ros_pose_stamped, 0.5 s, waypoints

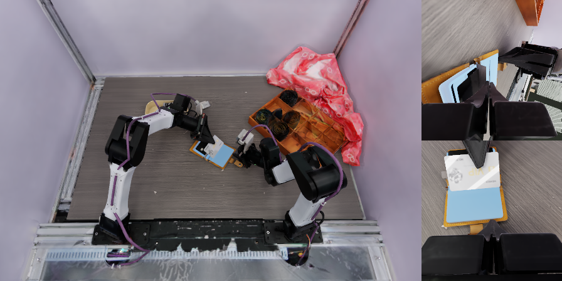R 309 -116 19, 56 73 -39, 80 -60 0, 0. L 361 -24 42, -11 -87 -47, -28 -43 86, 1. Camera -158 -29 966, 49 1 -87, -1 -100 -2
right_pose: {position: {x: 0.3094, y: -0.1160, z: 0.0187}, orientation: {x: -0.746, y: -0.371, z: -0.495, w: 0.246}}
right_gripper: {position: 0.0000}
left_pose: {position: {x: 0.3608, y: -0.0236, z: 0.0422}, orientation: {x: 0.845, y: -0.147, z: 0.027, w: 0.513}}
left_gripper: {position: 0.0005}

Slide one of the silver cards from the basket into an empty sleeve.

right_pose: {position: {x: 0.3058, y: -0.1160, z: 0.0157}, orientation: {x: -0.748, y: -0.374, z: -0.490, w: 0.246}}
left_pose: {position: {x: 0.3592, y: -0.0227, z: 0.0333}, orientation: {x: 0.847, y: -0.147, z: 0.021, w: 0.510}}
left_gripper: {position: 0.0000}
